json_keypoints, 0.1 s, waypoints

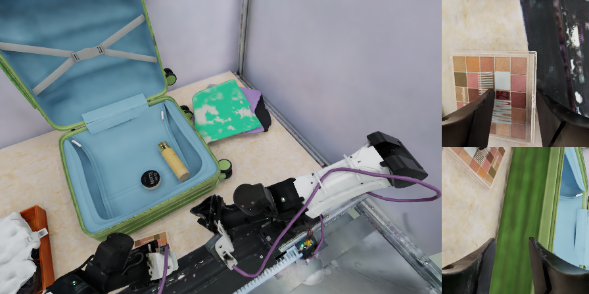R 128 -59 108, 33 85 -40, 55 17 82, 39. L 101 95 22, 7 -65 -75, -95 18 -24, 46. Camera -114 3 753, 52 -29 -80, -49 -87 0
{"right": {"points": [87.7, -161.3, 156.3, 111.8, -64.1, 83.8, 143.9, -53.9, 132.2]}, "left": {"points": [92.6, 173.0, 112.6, 69.9, 100.5, 14.0, 132.4, 88.9, 30.0]}}

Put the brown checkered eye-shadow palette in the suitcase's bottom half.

{"right": {"points": [88.6, -161.7, 155.5, 113.4, -63.0, 85.8, 144.7, -54.1, 133.3]}, "left": {"points": [97.4, 164.2, 114.6, 80.8, 89.7, 16.3, 143.4, 81.6, 33.8]}}
